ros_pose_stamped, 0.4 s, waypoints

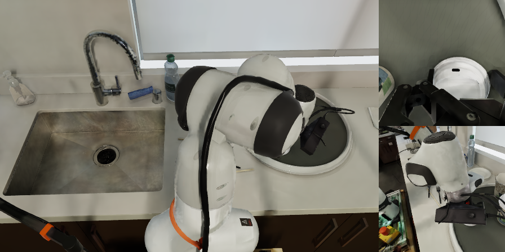R 396 -338 33, 17 -13 -98, -76 61 -21, 83. Camera -241 36 913, 65 -2 -76, -4 -100 0
pose: {position: {x: 0.3957, y: -0.3376, z: 0.0325}, orientation: {x: -0.432, y: 0.896, z: -0.094, w: 0.049}}
gripper: {position: 0.0830}

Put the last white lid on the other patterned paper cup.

pose: {position: {x: 0.3947, y: -0.3374, z: 0.0315}, orientation: {x: -0.436, y: 0.894, z: -0.093, w: 0.049}}
gripper: {position: 0.0880}
